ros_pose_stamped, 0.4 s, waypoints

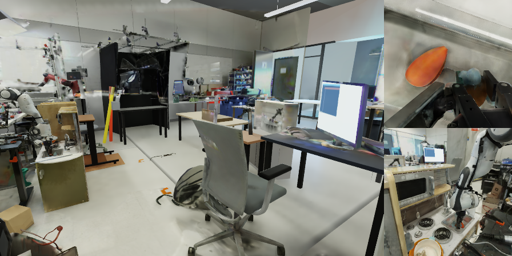R 544 -125 -29, -1 0 -100, -37 93 1, 31. Camera 920 -2489 691, 47 86 -22, 88 -48 0
pose: {position: {x: 0.5443, y: -0.1249, z: -0.0287}, orientation: {x: 0.187, y: -0.982, z: -0.002, w: 0.007}}
gripper: {position: 0.0309}

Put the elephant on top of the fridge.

pose: {position: {x: 0.5060, y: -0.0928, z: 0.0946}, orientation: {x: 0.182, y: -0.983, z: -0.004, w: -0.007}}
gripper: {position: 0.0000}
